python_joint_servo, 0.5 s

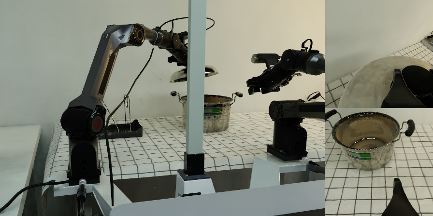R joints -3 13 -14 4 35 -5, 174 -303 192, 86 -3 -51, -3 -100 0, 44. L joints -44 121 -111 -1 15 -14, 452 -158 280, 65 -66 -38, -62 -74 24, 36. Camera -736 299 326, 95 -26 -19, -27 -96 1
right.servo_j([-0.054, 0.233, -0.241, 0.075, 0.612, -0.087])
right.gripper.move(0.044)
left.servo_j([-0.776, 2.114, -1.937, -0.013, 0.266, -0.245])
left.gripper.move(0.036)

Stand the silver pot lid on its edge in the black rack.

left.servo_j([-0.693, 2.017, -1.881, -0.008, 0.403, -0.492])
left.gripper.move(0.000)
